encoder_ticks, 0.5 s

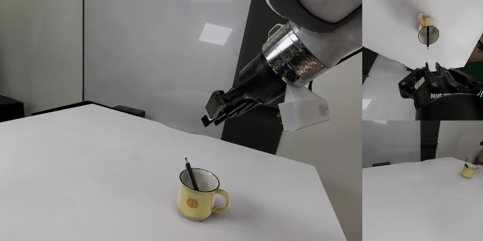R joints -62 21 27 -117 39 123 -122, 537 -223 237, 32 58 -75, -87 49 1, 30. Camera 116 -293 360, 90 30 -30, 35 -92 14
1343,2290,2354,722,2492,3448,661,30

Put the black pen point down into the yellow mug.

1345,2292,2354,724,2492,3451,662,30
